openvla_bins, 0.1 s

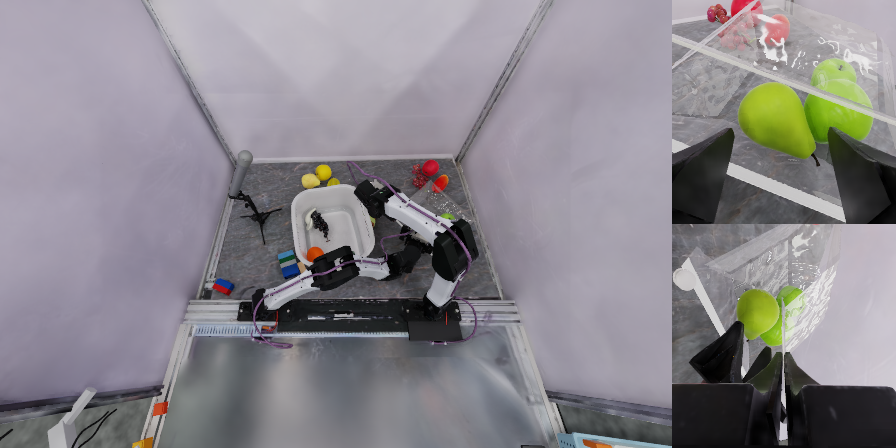R 256 -53 915, 58 -17 80, 53 -66 -53, 1. L 339 28 978, 50 -76 41, 86 40 -31, 80. Camera 957, -3 -49 -87

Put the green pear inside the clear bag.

127 128 129 129 126 130 0 122 130 120 128 129 128 244
